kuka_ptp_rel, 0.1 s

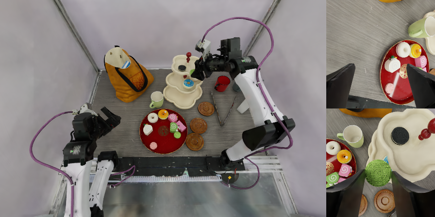R joints 12 93 103 -49 -34 -28, 390 -134 334, 51 69 -51, 82 -57 6, 43. L joints 3 26 46 -56 2 -34, 175 289 217, 80 1 -60, 36 -81 47, 86. Camera -116 16 854, 50 2 -87, -1 -100 -2

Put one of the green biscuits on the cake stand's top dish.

R: PTP_REL {A1 -1.77, A2 2.27, A3 3.50, A4 -1.57, A5 -1.04, A6 -0.88}
R: GRIP(26.9)
